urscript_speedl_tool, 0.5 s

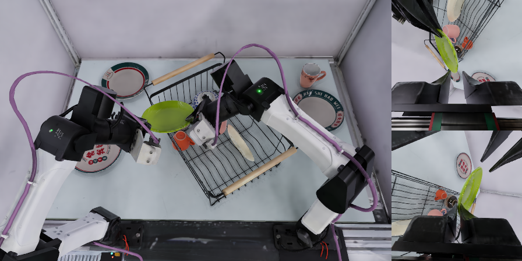R -32 680 433, -79 61 -8, -57 -69 45, 5. L -155 650 394, 59 71 38, -34 64 -69, 30. Camera 958, -2 86 51, 100 2 0

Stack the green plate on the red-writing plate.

speedl(in_tool([0.000, 0.000, 0.000, 0.00, 0.00, 0.00]), a=5) # right
rq_move(255) # right
speedl(in_tool([0.001, 0.011, 0.025, -0.05, 0.01, 0.00]), a=5) # left
rq_move(163) # left
